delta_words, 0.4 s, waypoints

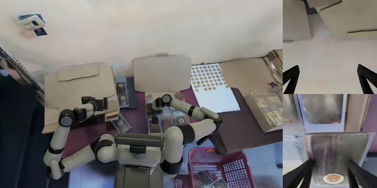R 94 1143 535, -1 99 14, -100 -1 -3, 50. L -237 848 479, 8 61 79, -100 4 7, 89. Camera 1263, 1 86 52, 100 -1 0

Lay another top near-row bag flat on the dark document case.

R left 123 down 5 away 107 tipaway 12 ccw 2 tipleft 1 close 3 L open 1
